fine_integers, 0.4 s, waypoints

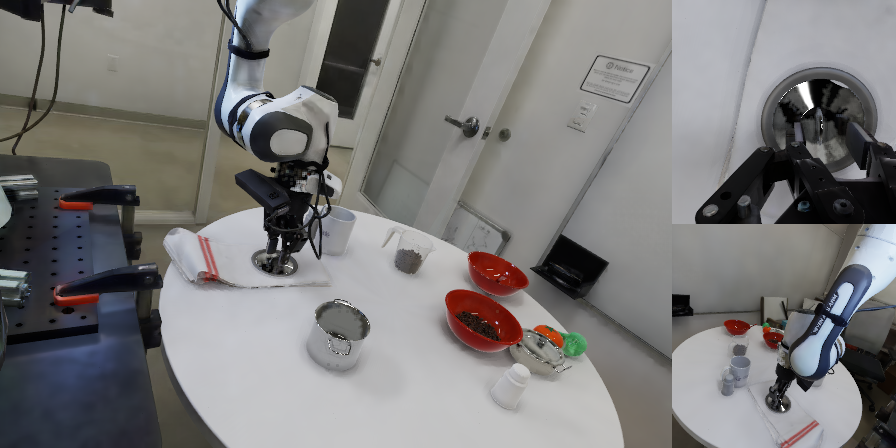R 492 118 29, -1 0 -100, -20 98 0, 41. Camera 123 -516 476, 56 72 -42, 83 -48 28
49226,11791,2860,3125,-31199,14,4052

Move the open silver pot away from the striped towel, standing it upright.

48570,10468,7553,3101,-31229,-17,3955
